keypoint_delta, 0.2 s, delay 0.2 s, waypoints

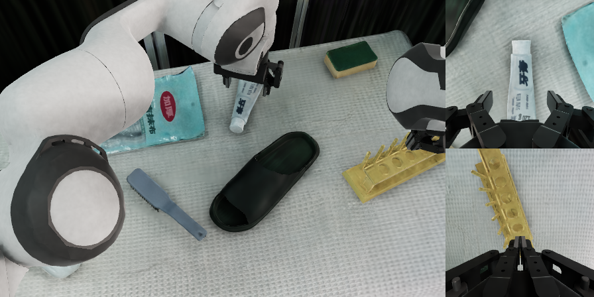R 335 676 396, 0 100 0, 14 0 -99, 2. L 52 775 589, 1 100 4, -96 0 28, 74. Camera 849, 0 87 49, 100 0 0

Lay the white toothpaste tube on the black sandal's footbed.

R499500500501500495499500504 L498514499505501497497500501
